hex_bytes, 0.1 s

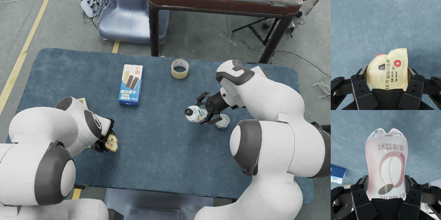R 158 1031 482, -67 72 -19, 38 11 -92, 60. L -229 1086 378, 30 95 -6, -26 2 -96, 61. Camera 1162, 1 90 44, 100 -1 0

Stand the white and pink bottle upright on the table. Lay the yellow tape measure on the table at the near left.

7D380183C80F7C2821C0A79F8217DF800800800C1C
